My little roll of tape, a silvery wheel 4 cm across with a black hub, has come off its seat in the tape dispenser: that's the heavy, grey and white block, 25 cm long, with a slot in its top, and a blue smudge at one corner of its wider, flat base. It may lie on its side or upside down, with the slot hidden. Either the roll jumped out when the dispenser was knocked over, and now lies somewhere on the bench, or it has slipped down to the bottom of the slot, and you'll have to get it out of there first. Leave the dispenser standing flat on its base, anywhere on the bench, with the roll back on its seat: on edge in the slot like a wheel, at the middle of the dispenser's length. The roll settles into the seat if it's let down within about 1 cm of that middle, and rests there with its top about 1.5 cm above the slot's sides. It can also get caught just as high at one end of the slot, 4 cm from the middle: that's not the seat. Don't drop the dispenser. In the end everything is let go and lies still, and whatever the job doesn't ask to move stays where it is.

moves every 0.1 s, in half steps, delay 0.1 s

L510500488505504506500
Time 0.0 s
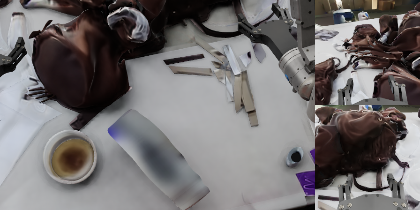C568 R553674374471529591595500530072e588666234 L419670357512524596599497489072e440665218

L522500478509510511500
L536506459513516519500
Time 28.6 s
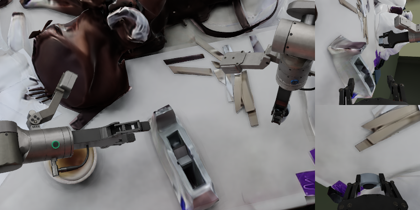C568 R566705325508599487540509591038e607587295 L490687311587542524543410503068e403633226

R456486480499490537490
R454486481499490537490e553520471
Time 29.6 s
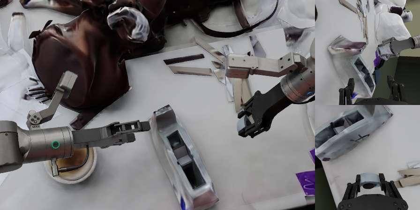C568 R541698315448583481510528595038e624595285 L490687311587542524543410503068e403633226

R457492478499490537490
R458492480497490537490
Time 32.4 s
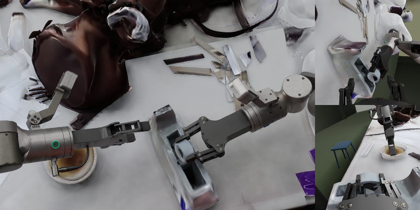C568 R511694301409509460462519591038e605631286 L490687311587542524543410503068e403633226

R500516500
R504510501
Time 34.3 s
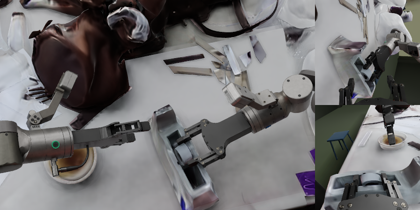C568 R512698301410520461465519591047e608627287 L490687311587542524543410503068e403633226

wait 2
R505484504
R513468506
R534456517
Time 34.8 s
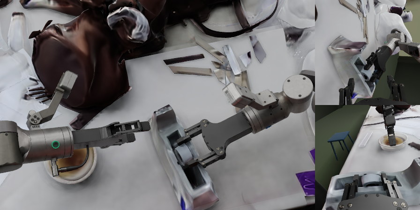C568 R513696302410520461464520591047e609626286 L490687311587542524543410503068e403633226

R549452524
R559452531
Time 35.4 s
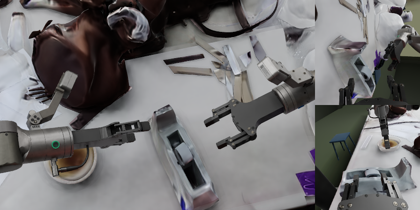C568 R526685307410520461465519592047e617619285 L490687311587542524543410503068e403633226

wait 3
R496478501
R492456499
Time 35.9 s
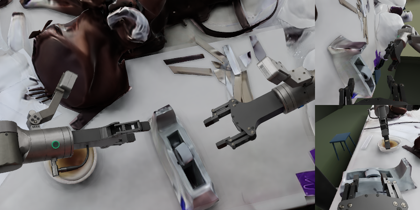C568 R525684307410520461465520591047e618618285 L490687311587542524543410503068e403633226

R490442499
R490442499
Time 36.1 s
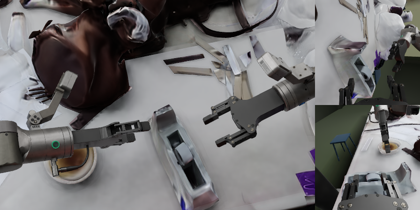C568 R524678307410520461465520591047e620615284 L490687311587542524543410503068e403633226

R494464500
R498486499
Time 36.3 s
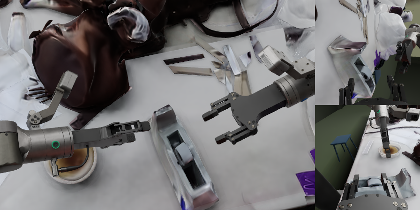C568 R523674307410520461465519591047e621613284 L490687311587542524543410503068e403633226

hold
hold
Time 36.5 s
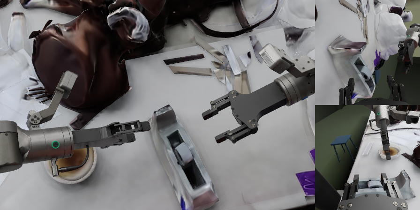C568 R523674307410520461465519591047e622612284 L490687311587542524543410503068e403633226

hold
hold
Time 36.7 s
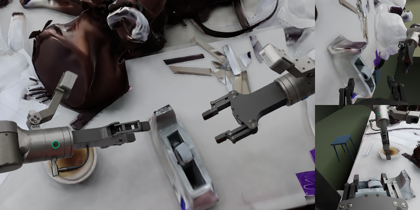C568 R523674307410520461465519591047e622612284 L490687311587542524543410503068e403633226

hold
hold
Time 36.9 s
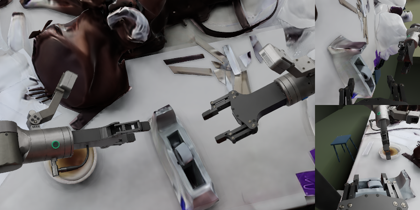C568 R523674307410520461465519591047e622612284 L490687311587542524543410503068e403633226

hold
hold
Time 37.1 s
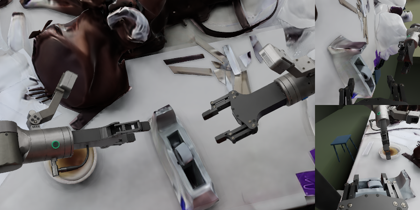C568 R523674307410520461465519591047e622612284 L490687311587542524543410503068e403633226

hold
hold
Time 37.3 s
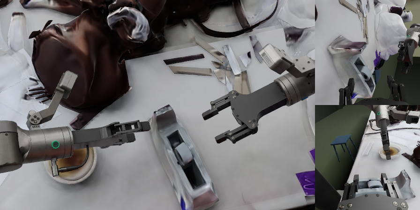C568 R523674307410520461465519591047e622612284 L490687311587542524543410503068e403633226

hold
hold
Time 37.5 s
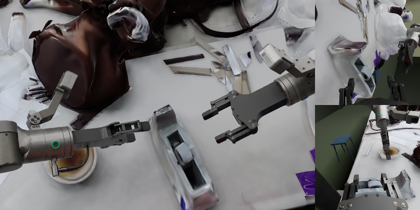C568 R523674307410520461465519591047e622612284 L490687311587542524543410503068e403633226

hold
hold
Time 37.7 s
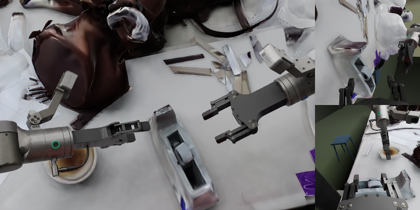C568 R523674307410520461465519591047e622612284 L490687311587542524543410503068e403633226

done
